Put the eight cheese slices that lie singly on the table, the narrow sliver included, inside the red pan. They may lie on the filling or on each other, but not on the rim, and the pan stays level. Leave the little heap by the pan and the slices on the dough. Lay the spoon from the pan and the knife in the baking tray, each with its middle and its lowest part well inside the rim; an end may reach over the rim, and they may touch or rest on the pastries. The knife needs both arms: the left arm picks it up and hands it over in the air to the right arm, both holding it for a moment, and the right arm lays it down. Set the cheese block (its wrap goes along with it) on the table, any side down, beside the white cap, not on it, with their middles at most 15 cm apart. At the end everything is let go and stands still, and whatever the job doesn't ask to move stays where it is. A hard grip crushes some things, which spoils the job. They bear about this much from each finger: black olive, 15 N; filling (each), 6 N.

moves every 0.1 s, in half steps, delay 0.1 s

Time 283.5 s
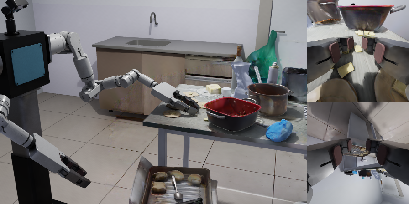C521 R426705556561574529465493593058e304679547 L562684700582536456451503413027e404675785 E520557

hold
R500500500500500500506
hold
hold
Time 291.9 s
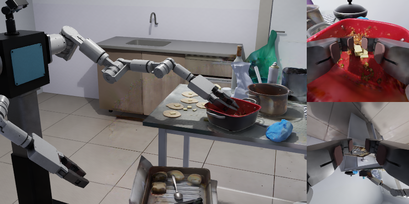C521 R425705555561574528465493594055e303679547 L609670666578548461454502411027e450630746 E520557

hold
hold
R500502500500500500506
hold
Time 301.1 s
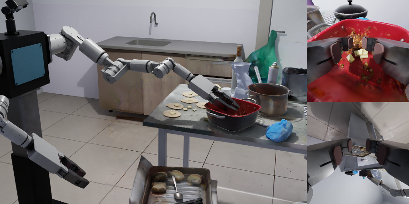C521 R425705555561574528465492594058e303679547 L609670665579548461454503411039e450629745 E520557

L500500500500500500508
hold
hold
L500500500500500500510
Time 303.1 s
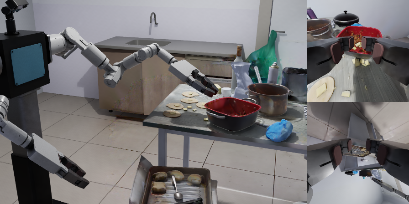C521 R425705555561574528465493594056e303679547 L580651686573544447440502420042e440646782 E520557

L436580588498506494511
L445594584496504494515
L455600571496502496500
L460598563498500496508
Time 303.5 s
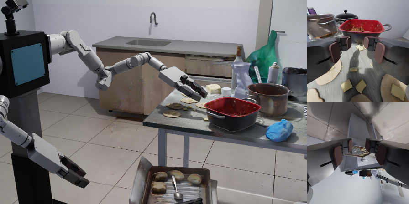C521 R425705555561574529465493593055e303679547 L568666703572538442437503422057e422657801 E520557

L473570542
L482550527498500500500
L493520512498500498507
R500502500500500500505 L498510506
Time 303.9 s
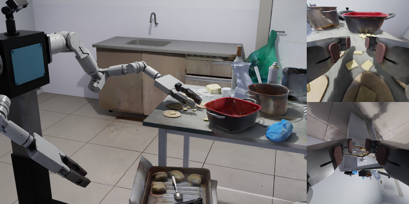C521 R426705556561574529465493593056e304679547 L562677712574535442437503422061e410661808 E520557

hold
hold
R500500500500500500506 L500500500500500500505
hold
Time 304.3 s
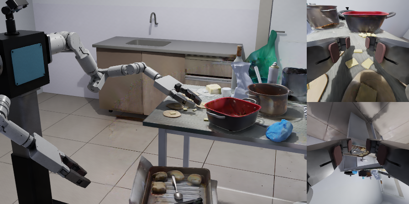C521 R426705556561574529465493593058e304679547 L562678712574535442437503422059e409662809 E520557

hold
R500500500500500500506 L500502500500500500508
hold
hold
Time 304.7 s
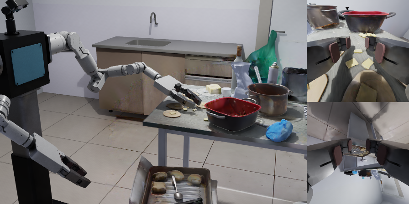C521 R426705556561574529465493593055e304679547 L562678712574535442437503422056e409662809 E520557

R500500500500500500506 L500500500500500500508
hold
hold
L500500500500500500506
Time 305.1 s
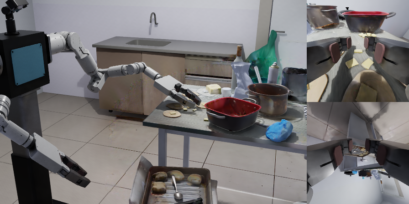C521 R426705556561574529465493593055e304679547 L562678712574535442437503422056e409662809 E520557

hold
hold
hold
L500500500500500500506
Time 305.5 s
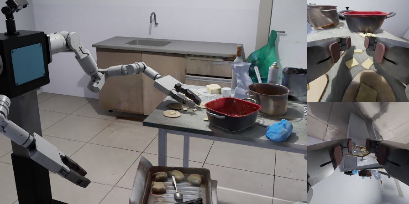C521 R426705556561574529465493593057e304679547 L562678712574535442437503422059e409662809 E520557

hold
hold
L500500500500500500509
hold
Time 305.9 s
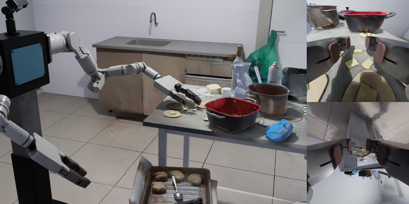C521 R426705556561574529465493593057e304679547 L562678712574535442437503422061e409662809 E520557

hold
L500500500500500500507
hold
hold
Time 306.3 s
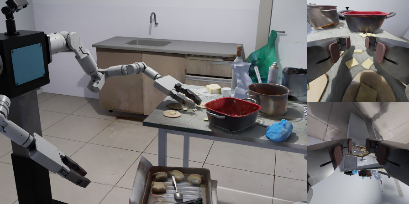C521 R426705556561574529465493593055e304679547 L562678712574535442437503422056e409662809 E520557

R500500500500500500505 L500502500500500500506
hold
hold
R500502500500500500506 L500500500500500500505
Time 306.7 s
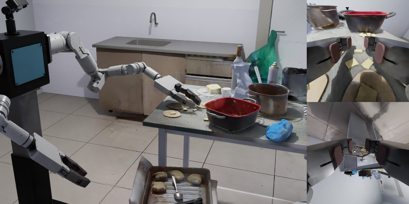C521 R426705556561574529465493593056e304679547 L562678712574535442437503422055e409662809 E520557

hold
hold
R500500500500500500505
L500500500500500500507
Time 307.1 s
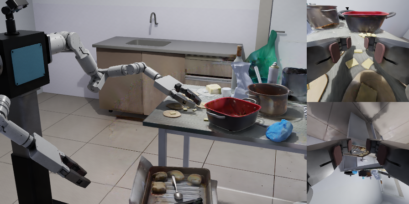C521 R426705556561574529465493593058e304679547 L562678712574535442437503422058e409662809 E520557

hold
R500500500500500500505
L500500500500500500509
hold
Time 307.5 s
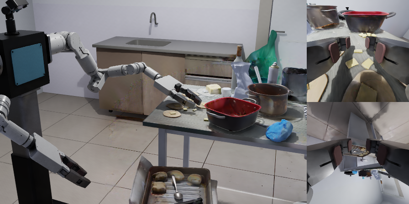C521 R426705556561574529465493593055e304679547 L562678712574535442437503422061e409662809 E520557

hold
L500500500500500500507
hold
hold
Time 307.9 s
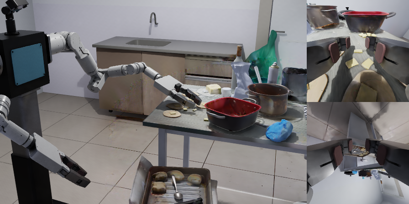C521 R426705556561574529465493593054e304679547 L562678712574535442437503422057e409662809 E520557

L500502500500500500505
hold
hold
R500500500500500500505
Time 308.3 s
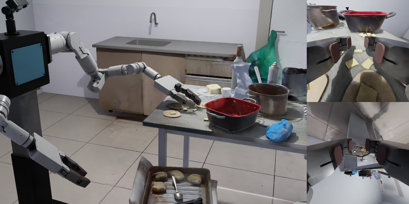C521 R426705556561574529465493593056e304679547 L562678712574535442437503422055e409662809 E520557

L500500500500500500506
hold
R500500500500500500506
L500500500500500502507
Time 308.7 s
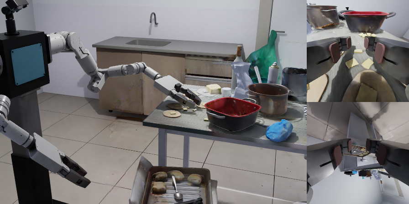C521 R426705556561574529465493593058e304679547 L562678712574535442437503422058e409662809 E520557

hold
R500500500500500500506
L500502500500500500509
hold
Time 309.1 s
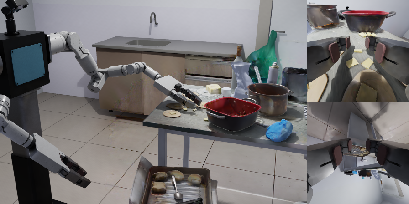C521 R426705556561574529465493593055e304679547 L562678712573535442437503422061e409662808 E520557

hold
L500500500500500500507
hold
hold
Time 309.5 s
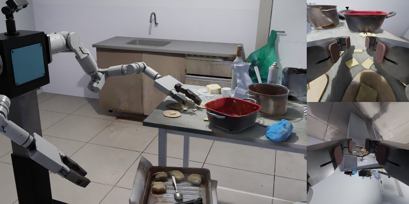C521 R426705556561574529465493593054e304679547 L562678712573535442437503422057e409662808 E520557

L500500500500500500505
hold
hold
hold
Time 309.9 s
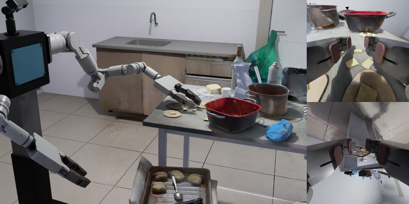C521 R426705556561574529465493593057e304679547 L562678712574535442437503422055e409662808 E520557

L500500500500500500507
hold
R500502500500500500505
L500500500500500500508
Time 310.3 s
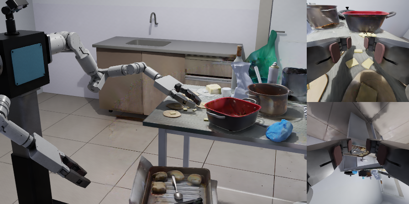C521 R426705556561574529465493593057e304679547 L562678712574535442437503422057e409662808 E520557

hold
R500500500500500500507
L500502500500500500508
hold
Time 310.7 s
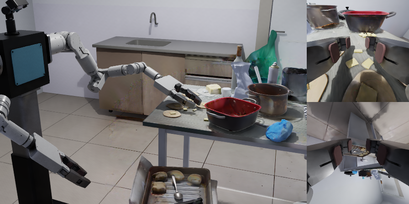C521 R426705556561574529465493593055e304679547 L562678712574535442437503422061e409662808 E520557

R500500500500500500505
L500500500500500500505
hold
R500500500500500500505
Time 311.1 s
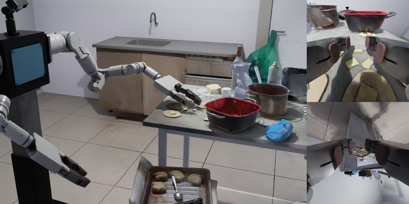C521 R426705556561574529465493593055e304679547 L562678712574535442437503422058e409662808 E520557

hold
L500500500500500500507
R500500500500500500505
hold
